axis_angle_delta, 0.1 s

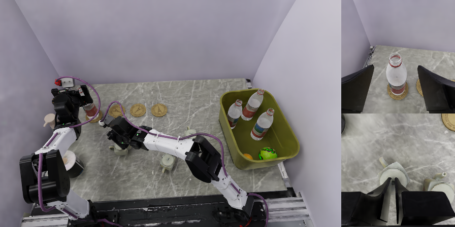R 320 209 104, 40 63 -67, 85 -53 1, 7. L 514 383 247, 99 14 -7, 14 -99 -1, 84. Camera -124 -5 955, 57 -4 -82, -6 -100 0

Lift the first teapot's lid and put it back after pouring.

right position: 0.0 0.1 -1.4; rotation: -0.80 0.60 0.00 0.8; gripper: 0.1
left position: -0.3 0.0 1.8; rotation: 0.15 -0.99 0.06 1.0; gripper: 8.5
